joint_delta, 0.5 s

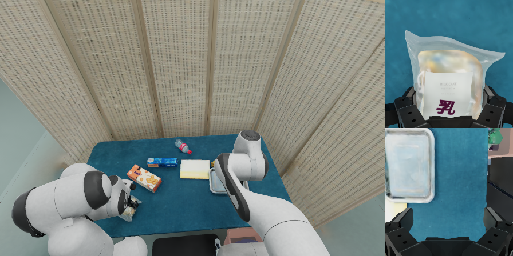R joints 0 -40 -1 -153 1 113 44, 334 -249 319, 0 2 -100, -100 0 0, 85. L joints 24 7 -5 -167 8 174 -21, 316 344 28, 0 0 -100, -24 -97 0, 68. Camera -79 -42 1120, 69 -1 -72, -2 -100 -1

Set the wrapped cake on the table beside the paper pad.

L485375429478379398621501
